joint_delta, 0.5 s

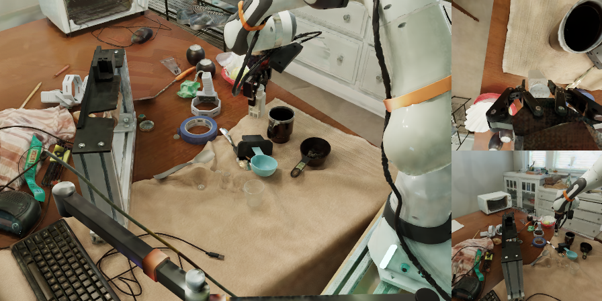R joints -17 43 -10 -101 10 143 -40, 583 -296 64, 0 0 -100, -12 99 0, 61. Camera -118 763 948, 46 -60 -65, -79 -61 0

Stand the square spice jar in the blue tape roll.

R500498500499501500496496
